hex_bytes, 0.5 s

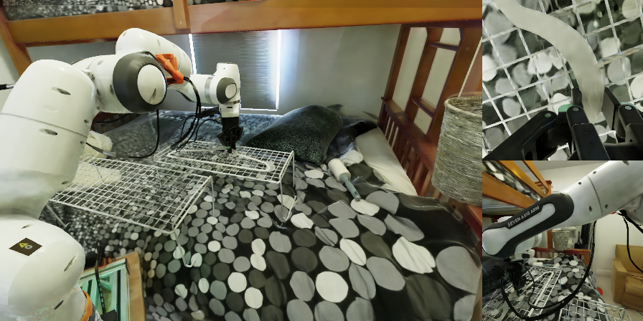R -66 450 910, -3 100 1, 66 2 75, 23. Camera 626, -3 49 87, 100 5 0

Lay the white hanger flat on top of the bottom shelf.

7FE7FE8597F880C804FFF
